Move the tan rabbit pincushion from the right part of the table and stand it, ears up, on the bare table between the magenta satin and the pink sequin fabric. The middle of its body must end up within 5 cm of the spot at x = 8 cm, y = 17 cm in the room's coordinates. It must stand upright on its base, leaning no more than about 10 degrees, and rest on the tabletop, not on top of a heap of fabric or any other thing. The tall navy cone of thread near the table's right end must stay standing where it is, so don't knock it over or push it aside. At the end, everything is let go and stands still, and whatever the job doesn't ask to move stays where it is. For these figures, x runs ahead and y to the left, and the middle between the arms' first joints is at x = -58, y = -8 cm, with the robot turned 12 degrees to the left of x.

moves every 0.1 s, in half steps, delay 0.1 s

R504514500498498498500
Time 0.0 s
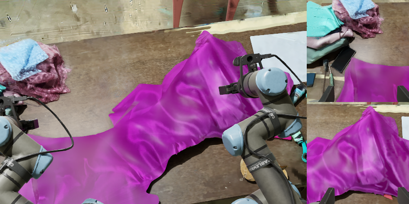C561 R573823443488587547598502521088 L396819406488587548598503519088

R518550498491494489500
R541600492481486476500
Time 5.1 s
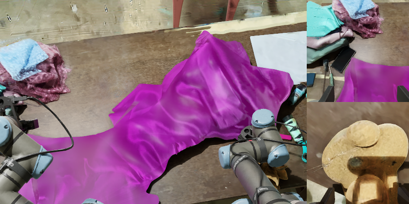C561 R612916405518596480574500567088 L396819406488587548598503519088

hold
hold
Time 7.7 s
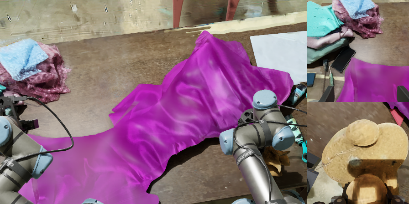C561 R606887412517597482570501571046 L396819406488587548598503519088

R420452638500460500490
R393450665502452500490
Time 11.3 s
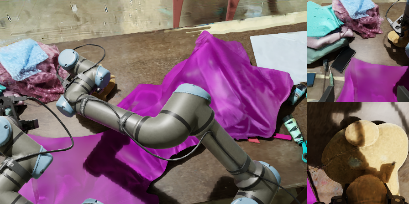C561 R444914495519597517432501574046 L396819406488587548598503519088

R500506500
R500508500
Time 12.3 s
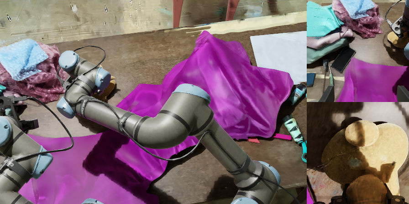C561 R444916495519597517432501574046 L396819406488587548598503519088

R502502498
hold
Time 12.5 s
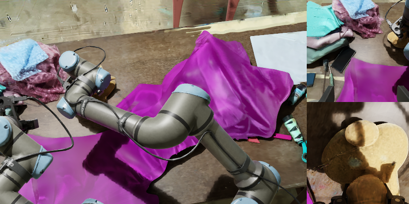C561 R444917495519597517432501574046 L396819406488587548598503519088

hold
hold
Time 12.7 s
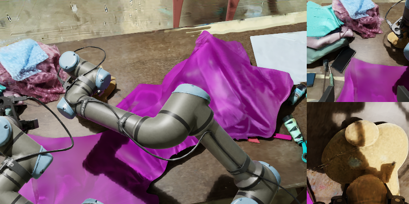C561 R444917495519597517432501574046 L396819406488587548598503519088

R500498500500500500540
R500498500500500500540
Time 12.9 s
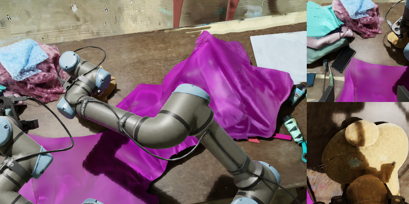C561 R444917495519597517432501574046 L396819406488587548598503519088

R500498500500500500540
R498498500502500500536
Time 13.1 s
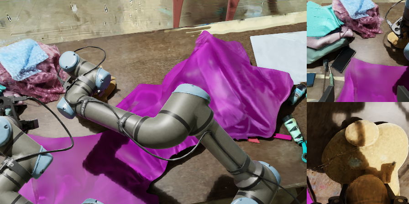C561 R444917495519597517432501574063 L396819406488587548598503519088

R498496500502500500524
R498494500500500500512
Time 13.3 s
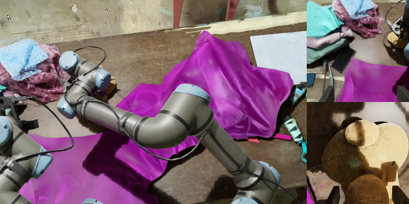C561 R444916495519597517433500574087 L396819406488587548598503519088

R494476495
R491460493
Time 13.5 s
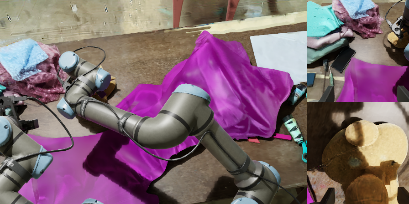C561 R444915494519597517433501574087 L396819406488587548598503519088

R485430488
R482408484
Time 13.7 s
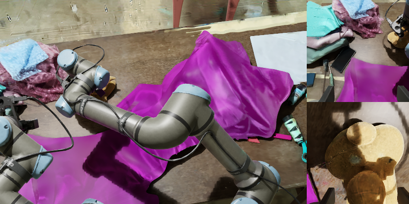C561 R443910493520597517433501574087 L396819406488587548598503519088

R480400482
R482408482
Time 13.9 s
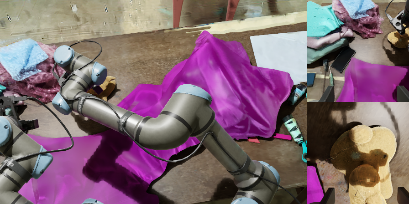C561 R441900492519597517433501574087 L396819406488587548598503519088

R487446491
R492476495
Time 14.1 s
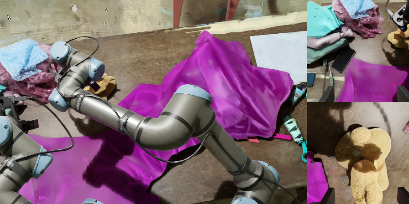C561 R440893490519597517433501574087 L396819406488587548598503519088

R498500500
hold
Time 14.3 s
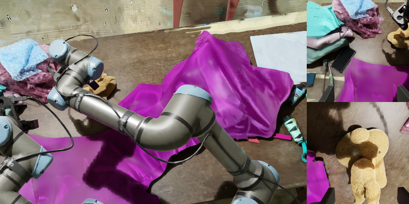C561 R440893490519597517433501574087 L396819406488587548598503519088

hold
hold
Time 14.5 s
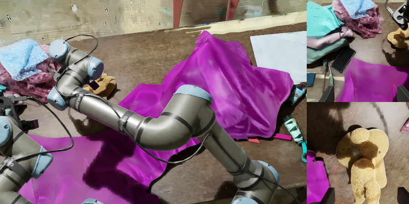C561 R440893490519597517433501574087 L396819406488587548598503519088

hold
hold
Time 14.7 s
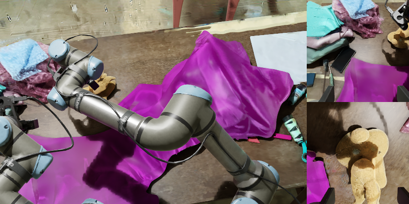C561 R440893490519597517433501574087 L396819406488587548598503519088

hold
hold
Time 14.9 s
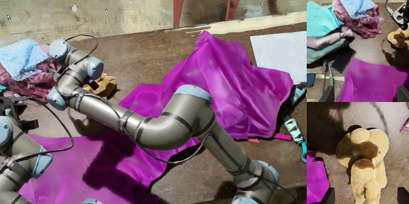C561 R440893490519597517433501574087 L396819406488587548598503519088

hold
hold
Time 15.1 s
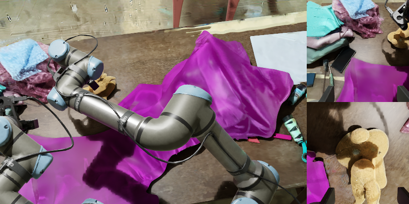C561 R440893490519597517433501574087 L396819406488587548598503519088

hold
hold
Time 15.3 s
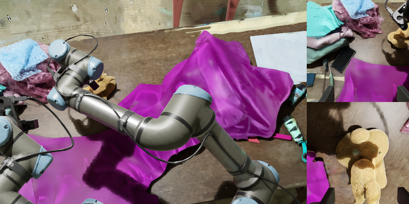C561 R440893490519597517433501574087 L396819406488587548598503519088

done
